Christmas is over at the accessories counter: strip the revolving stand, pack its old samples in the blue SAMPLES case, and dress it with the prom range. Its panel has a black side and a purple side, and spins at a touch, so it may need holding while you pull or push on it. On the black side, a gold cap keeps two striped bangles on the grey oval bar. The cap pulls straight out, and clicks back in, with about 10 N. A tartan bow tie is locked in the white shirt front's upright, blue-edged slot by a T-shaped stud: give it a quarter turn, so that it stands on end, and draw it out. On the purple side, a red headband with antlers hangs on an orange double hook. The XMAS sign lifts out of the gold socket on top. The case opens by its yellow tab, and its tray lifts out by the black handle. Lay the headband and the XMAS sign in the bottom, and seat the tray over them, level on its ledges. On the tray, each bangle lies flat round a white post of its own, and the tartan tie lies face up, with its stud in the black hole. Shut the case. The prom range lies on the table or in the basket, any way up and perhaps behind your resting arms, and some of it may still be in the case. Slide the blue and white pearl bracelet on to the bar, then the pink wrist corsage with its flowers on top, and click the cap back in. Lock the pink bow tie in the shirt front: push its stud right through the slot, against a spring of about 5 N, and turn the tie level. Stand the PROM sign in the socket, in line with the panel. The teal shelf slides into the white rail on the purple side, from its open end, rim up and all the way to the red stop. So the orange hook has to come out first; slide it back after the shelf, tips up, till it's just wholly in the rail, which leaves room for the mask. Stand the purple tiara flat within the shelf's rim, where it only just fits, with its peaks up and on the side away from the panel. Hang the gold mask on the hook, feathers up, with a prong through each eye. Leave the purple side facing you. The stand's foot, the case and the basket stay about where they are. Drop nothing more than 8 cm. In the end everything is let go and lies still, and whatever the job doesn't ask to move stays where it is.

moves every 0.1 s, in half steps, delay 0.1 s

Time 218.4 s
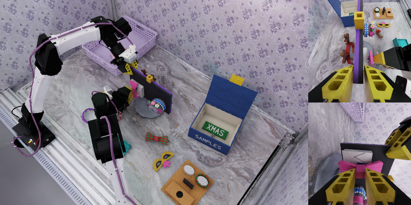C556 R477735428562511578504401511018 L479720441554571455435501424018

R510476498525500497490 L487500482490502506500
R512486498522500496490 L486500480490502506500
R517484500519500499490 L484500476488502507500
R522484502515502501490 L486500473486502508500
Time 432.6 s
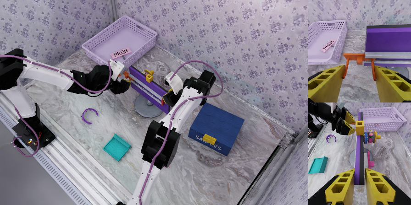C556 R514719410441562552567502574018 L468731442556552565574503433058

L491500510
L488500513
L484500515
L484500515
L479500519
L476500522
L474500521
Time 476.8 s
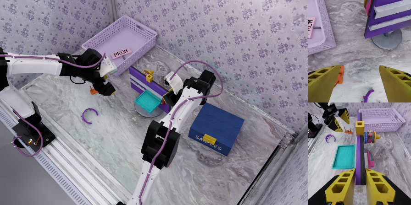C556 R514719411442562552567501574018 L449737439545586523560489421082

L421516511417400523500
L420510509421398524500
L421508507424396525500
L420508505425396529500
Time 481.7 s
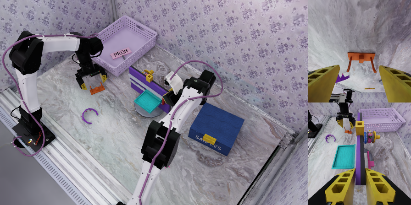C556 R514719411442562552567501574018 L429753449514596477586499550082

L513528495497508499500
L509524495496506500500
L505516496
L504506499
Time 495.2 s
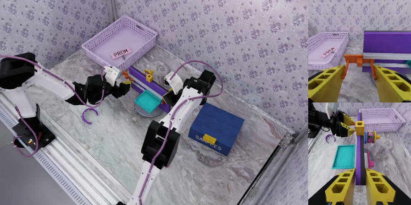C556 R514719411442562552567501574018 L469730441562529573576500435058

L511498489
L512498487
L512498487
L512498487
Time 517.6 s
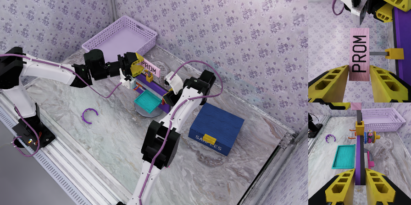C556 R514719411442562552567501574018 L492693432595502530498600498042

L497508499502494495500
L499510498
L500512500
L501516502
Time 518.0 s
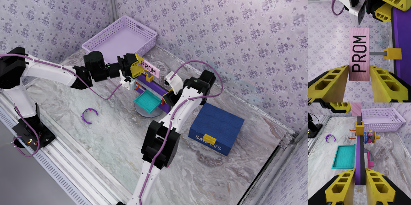C556 R514719411442562552567501574018 L491695432595500531500600499042

L498514501
L498512501501496502500
L498510501
L500514500
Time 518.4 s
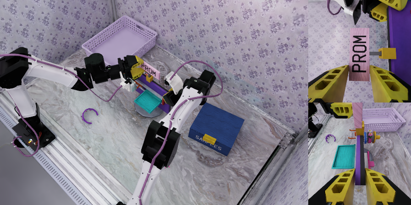C556 R514719411442562552567501574018 L491697432595501531500600499042

L499514498
L501510497
hold
hold
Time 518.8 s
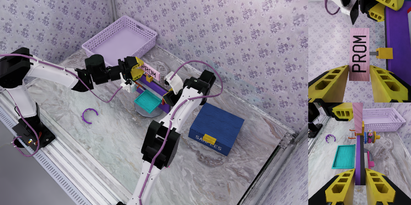C556 R514719411442562552567501574018 L491699432595501531500600499042

hold
L500500500501496502514
L500500500501496502513
L500500500501496502508
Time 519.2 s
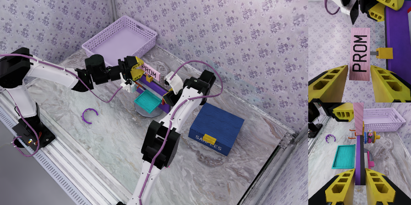C556 R514719411442562552567501574018 L491699432595501531500600499049

hold
hold
hold
L498500501
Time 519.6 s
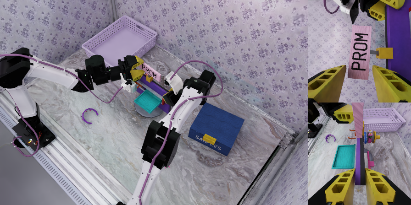C556 R514719411442562552567501574018 L491699432594501533499600499054

L499500503
L469548486491500521500
L438596468483500541500
L397624449470500567500
L373644435459502588500
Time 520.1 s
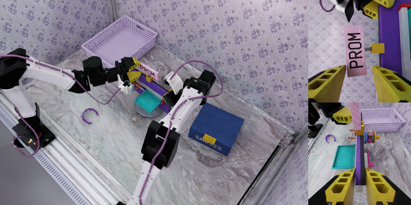C556 R514719411442562552567501574018 L484704429593511534489599496054

L366638440449498603494
L360612453446490606494
L365594460445484609488
L367578459448480610488
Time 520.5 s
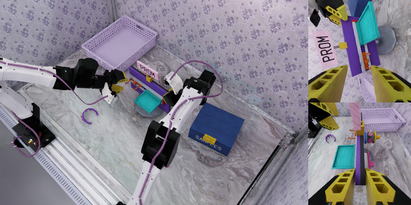C556 R514719411442562552567501574018 L468718422577558527447581477044

L362580458449476614488
L359590455451474619489
L357598456455472622493
L357586456459470623500
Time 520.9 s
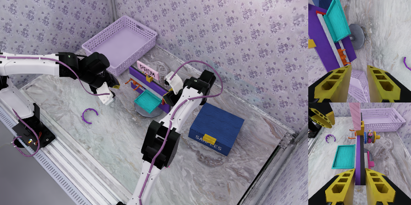C556 R514719411442562552567501574018 L458725419544588519421547460029

L381576462468472613500
L400568468473472602500
L412568471479478585500
L418564476484482570500
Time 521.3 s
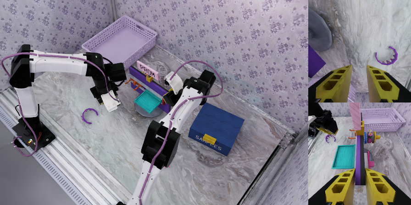C556 R514719411442562552567501574018 L450739415496600508415501448028

L419546479490486551500
L426528481492490540500
L434512484494492530500
L440506484493492526500
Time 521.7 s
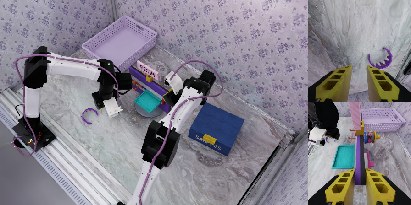C556 R514719411442562552567501574018 L445748414479598504418484445028

L447500486494494524500
L452498486494494524500
L452498486493494522500
L453498488493494522500
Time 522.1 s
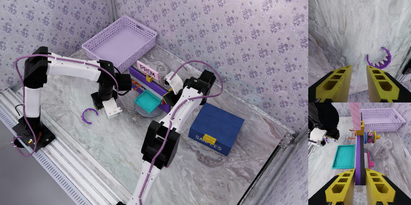C556 R514719411442562552567501574018 L444748414477597504419483444028

L455498487493494522500
L460496490494496519500
L469496492496498517500
L476496494496498512500
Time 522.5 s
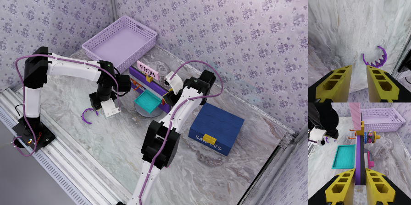C556 R514719411442562552567501574018 L440748413472596502421478443028

L486498497498500507500
L495498498
hold
hold
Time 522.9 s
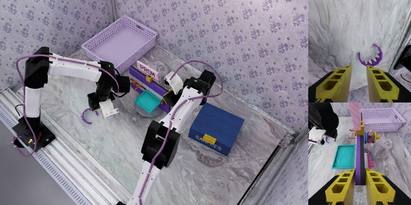C556 R514719411442562552567501574018 L438748413467594501422474443028

hold
L503522503500500496500
L504544505502500493500
L500556504502500493500
L504554505501502491500
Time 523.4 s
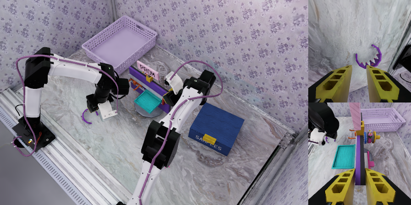C556 R514719411442562552567501574018 L435751412464593501423471443028

L512544508502502489500
L516536509502502489500
L516528509502502489500
L514524510501500491500
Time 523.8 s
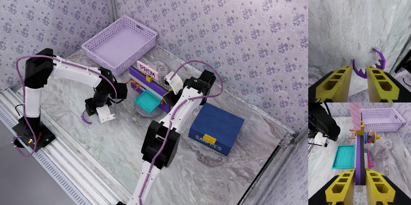C556 R514719411442562552567501574018 L432757411464593501423471443028

L514518510501500491500
L516514509502502493500
L514512508502502493500
L514512508500502494500
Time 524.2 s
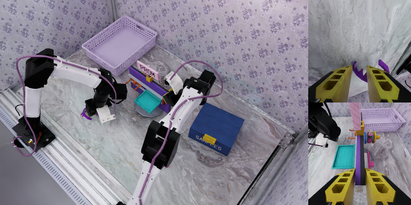C556 R514719411442562552567501574018 L432758412465594501423471443028

L514512508500502494500
L514512508500502494500
L511510506500502494500
L510504505
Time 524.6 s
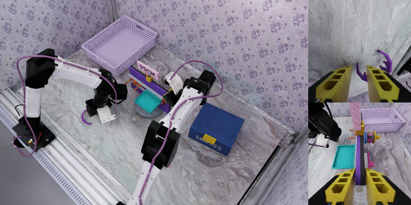C556 R514719411442562552567501574018 L433759412465594501423472443028

L508500503
L505498502
L503496501
hold
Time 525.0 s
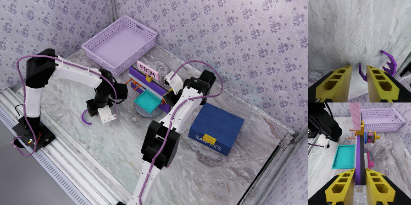C556 R514719411442562552567501574018 L434760413467594501422473444028

L502496499
L502496499
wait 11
L500498500500500500495
L499498498500500500495
L497498499500500500490
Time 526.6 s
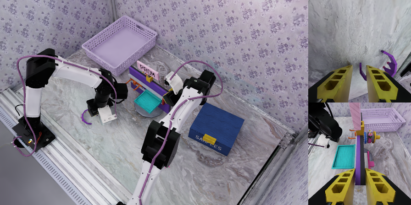C556 R514719411442562552567501574018 L434760413467595501422474444025

L499498498500500500490
L497498499500500500490
L499498498500500500492
L499498498500500500494
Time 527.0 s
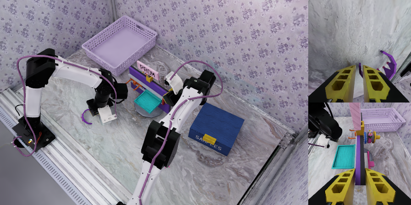C556 R514719411442562552567501574018 L434760413467595501422474444010

L499498498500500500495
L497498499500500500495
hold
hold
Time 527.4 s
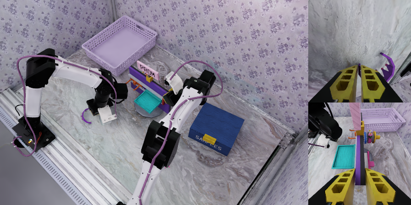C556 R514719411442562552567501574018 L434760413467595501422474444004

L499498498500500500505
L493474498499500503500
L488450496500500506500
L495442498501500502500
L504446500501500497500
L500468500
